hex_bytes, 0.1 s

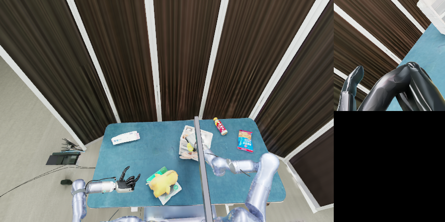R 133 993 514, -27 96 -3, -43 -9 90, 49, tips -18 90 119, -31 130 139, -33 83 83, -47 78 71, -63 78 62. L -228 1034 364, 34 2 94, 63 74 -24, 83, tips 18 77 131, 28 145 138, 35 82 82, 45 77 65, 61 80 55. Camera 1289, -2 78 63, 100 3 0

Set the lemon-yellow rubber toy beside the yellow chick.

85D8118518127F07DFFFF800800800800800800800800800800800800800800800800800800800800800266800800800800800800800800800800800800800800800
